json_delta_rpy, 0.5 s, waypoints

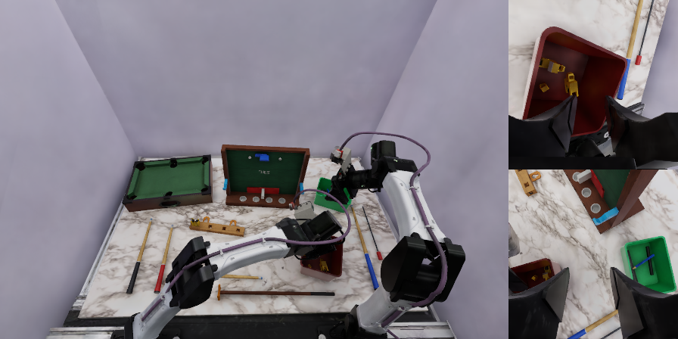R 383 -278 223, 43 66 -62, 84 -55 0, 57. L 230 -242 116, 44 -47 -77, 8 -83 55, 37. Camera -96 -5 840, 68 -2 -73, -2 -100 1

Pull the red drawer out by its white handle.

{"right": {"rotation": {"roll": 0.0, "pitch": -0.1, "yaw": 0.0}, "grip": 0.65}, "left": {"position": {"x": -4.4, "y": 16.4, "z": 18.2}, "rotation": {"roll": 4.2, "pitch": 1.2, "yaw": 0.1}, "grip": 0.42}}
